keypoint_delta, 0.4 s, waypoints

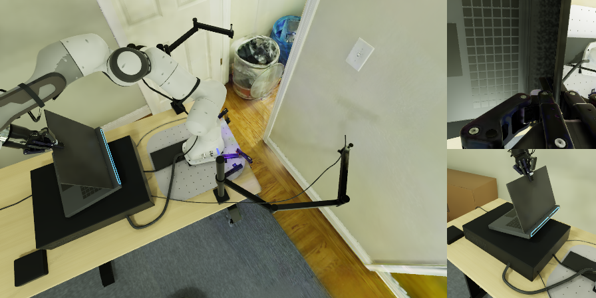R -616 762 383, 38 90 19, 80 -43 43, 7. Camera 1018, 0 90 44, 100 0 0

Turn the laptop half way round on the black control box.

R539501495510497488502504475
